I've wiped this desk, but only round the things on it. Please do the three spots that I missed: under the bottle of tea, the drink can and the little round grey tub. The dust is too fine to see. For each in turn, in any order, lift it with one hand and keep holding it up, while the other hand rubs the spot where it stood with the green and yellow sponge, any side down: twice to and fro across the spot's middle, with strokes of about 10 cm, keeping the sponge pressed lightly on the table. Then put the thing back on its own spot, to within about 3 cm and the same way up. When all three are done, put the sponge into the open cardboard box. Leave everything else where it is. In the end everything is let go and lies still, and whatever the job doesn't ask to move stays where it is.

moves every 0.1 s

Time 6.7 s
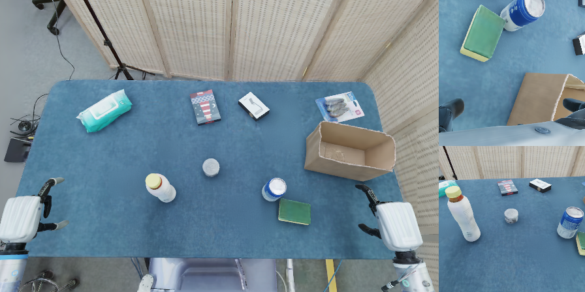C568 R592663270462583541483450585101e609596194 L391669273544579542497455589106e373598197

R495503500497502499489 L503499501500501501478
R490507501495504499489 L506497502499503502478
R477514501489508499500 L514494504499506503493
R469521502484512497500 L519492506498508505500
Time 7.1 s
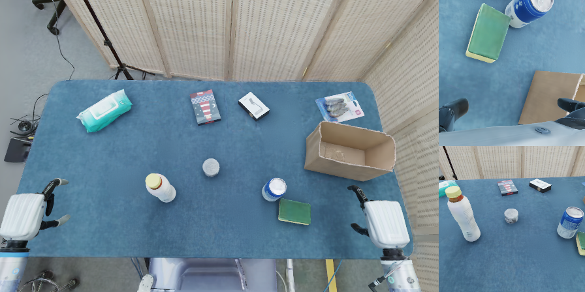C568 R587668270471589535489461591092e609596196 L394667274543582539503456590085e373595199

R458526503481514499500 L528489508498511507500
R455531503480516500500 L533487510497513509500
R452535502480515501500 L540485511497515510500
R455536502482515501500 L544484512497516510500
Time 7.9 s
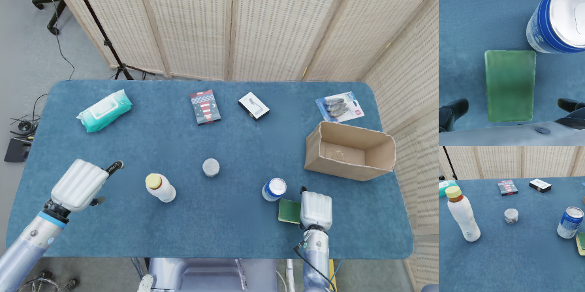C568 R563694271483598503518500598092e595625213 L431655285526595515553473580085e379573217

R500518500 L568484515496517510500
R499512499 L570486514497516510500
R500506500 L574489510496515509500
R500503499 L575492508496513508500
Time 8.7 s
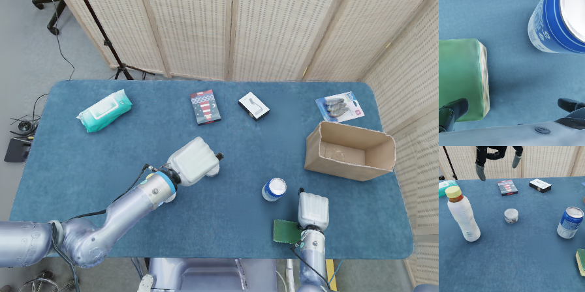C568 R563699271483599503518500598092e594627213 L489653293505600502582495557085e415566249

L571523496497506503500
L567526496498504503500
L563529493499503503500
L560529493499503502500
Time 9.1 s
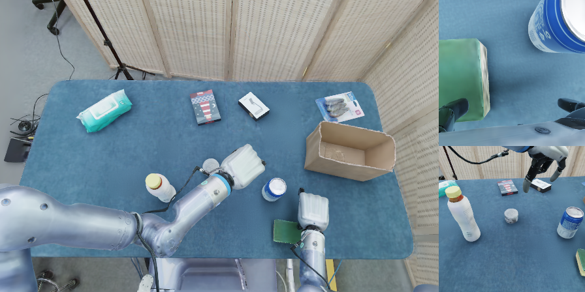C568 R563699271483599503518500598092e594627213 L516664292501600500585499553085e441574255

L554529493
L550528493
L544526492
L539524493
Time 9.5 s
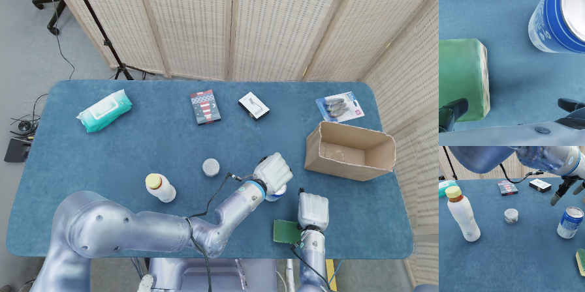C568 R563699271483599503518500598092e594627213 L534673291501600500585499552085e458584254

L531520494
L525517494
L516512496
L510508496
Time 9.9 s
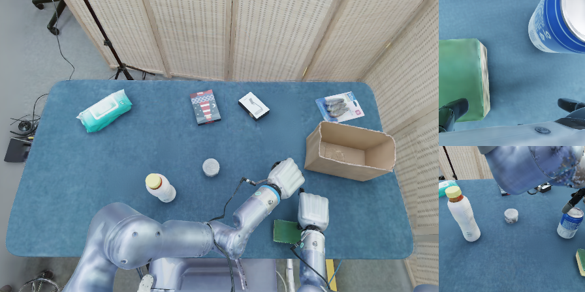C568 R563699271483599503518500598092e594627213 L544680289501600500586500552085e467591250

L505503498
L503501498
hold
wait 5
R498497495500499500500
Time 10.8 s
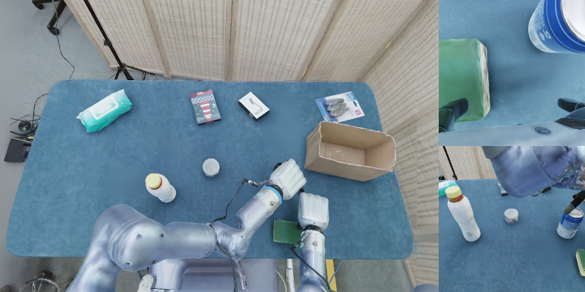C568 R563699271483599503518500598092e594627212 L545681289501600500586500552085e468592249

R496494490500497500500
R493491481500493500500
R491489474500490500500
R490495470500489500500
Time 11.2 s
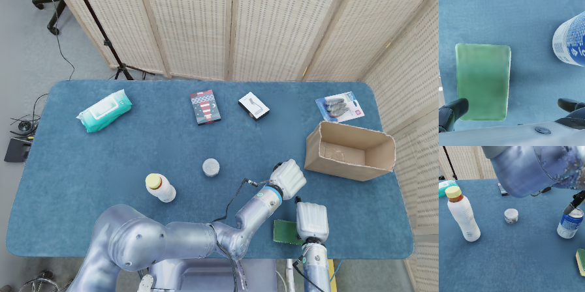C568 R559695263483598502506500600092e597625209 L545681289501600500586500552085e468592249

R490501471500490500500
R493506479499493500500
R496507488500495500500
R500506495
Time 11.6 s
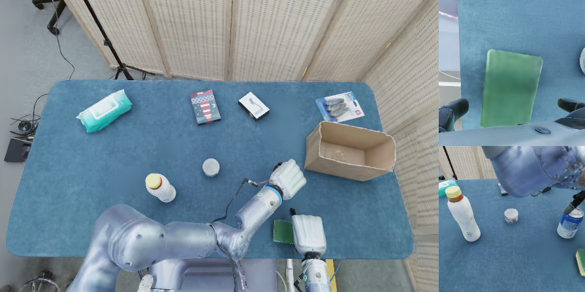C568 R556698255482598500497500600092e598624206 L545681289501600500586500552085e468592249

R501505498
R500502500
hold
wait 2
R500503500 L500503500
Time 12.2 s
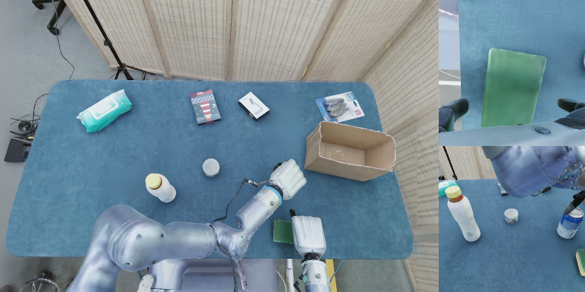C568 R557699255483598500497500600092e598625205 L545681289501600500586500552085e468593249

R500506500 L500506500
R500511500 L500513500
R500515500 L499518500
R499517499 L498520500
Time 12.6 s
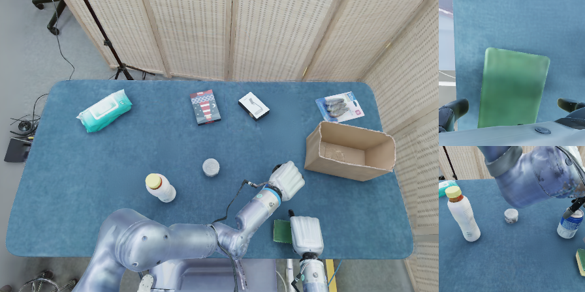C568 R557703255482598500497499600092e597627205 L546686289501600500586499552085e469597248

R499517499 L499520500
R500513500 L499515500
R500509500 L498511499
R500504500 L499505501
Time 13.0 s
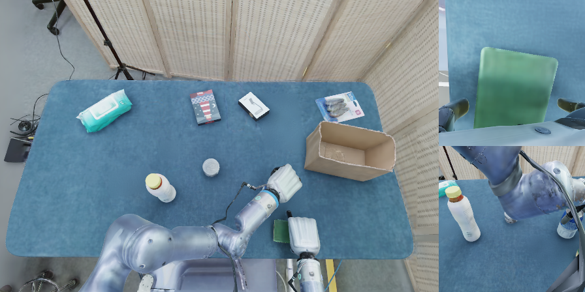C568 R556708255483598500497500600092e595629205 L546691288501600499586500552085e469602247

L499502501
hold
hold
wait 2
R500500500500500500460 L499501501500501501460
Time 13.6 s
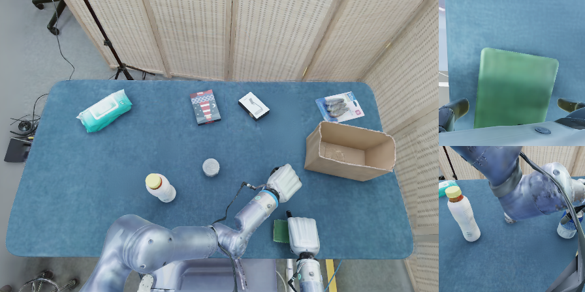C568 R556708255483598500497500600079e595629204 L545692289500600500586500551074e469602247

R500500500500500500460 L499501501500501501460
R500500500500500500460 L499500501500500500460
R500500500500500500460 L499500501500500500460
R500500500500500500460 L499500501500500500460
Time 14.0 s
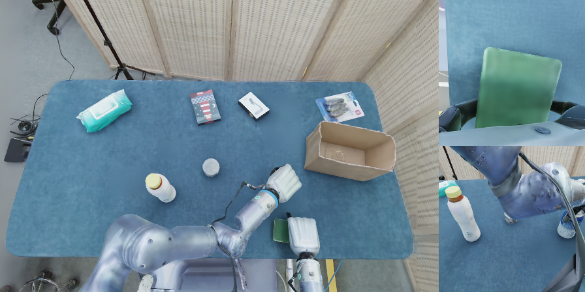C568 R556708255483598500497500600058e595629204 L545692289500600499586500551064e469602247

R500500500500500500460 L500500501500500500460
L500495500
L499490500
L494479501
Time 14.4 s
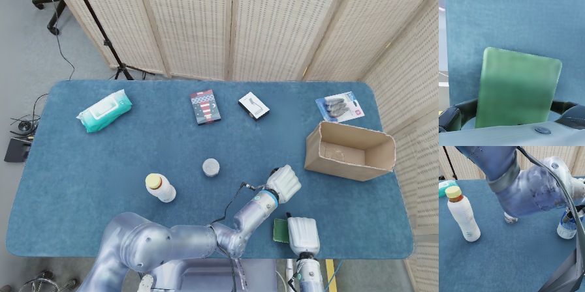C568 R556708255483598500497500600058e595629204 L544690287499600498586502551064e468599248

L489470504
R500496500 L478469505
R500492501 L469472504
R496486509500498500490 L460482504
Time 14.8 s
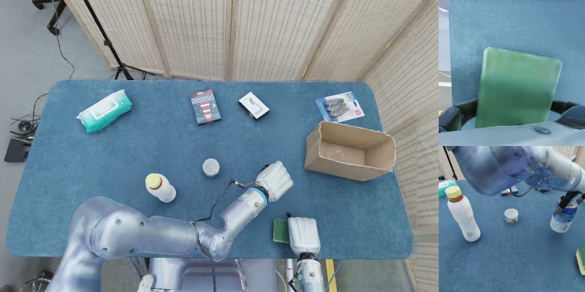C568 R556707255482598499496500600058e596629205 L536681287499600498586502551064e461590253

R493481517500497500490 L455488504
R488483528501495500490 L452495504
R485490533500493500490 L454496503
R483497535500493500490 L459496503
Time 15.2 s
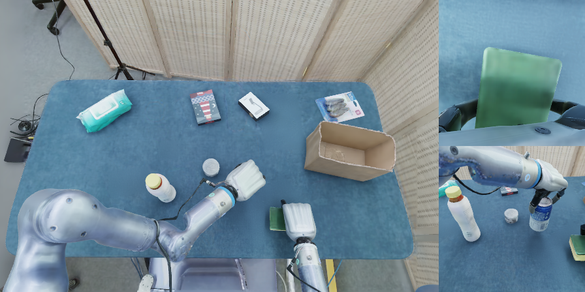C568 R552702264483599498490500599058e596624213 L517679287499600498586501551064e445586257

R484501534501493500490 L465496503
R489508525501495500490 L477496503
R493512518500496500490 L485497502
R496516509 L495496501
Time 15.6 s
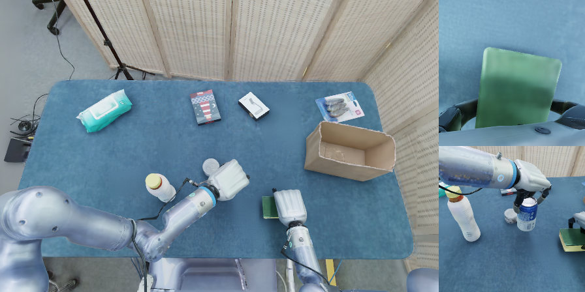C568 R548706275483599497482500598058e593623220 L505679288499600499586501551064e436585258

R497515504 L500497502
R498511501 L502496502
R499508500 L502496502
R500504499 L502497502
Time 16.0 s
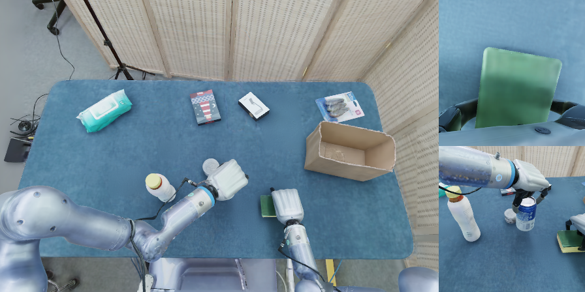C568 R547709276483599497481500598058e591625220 L505679288499600499586501551064e435585258

R500502499 L503497502
R500502499 L502498501
R500502499 L502498501
R500501499 L502499501
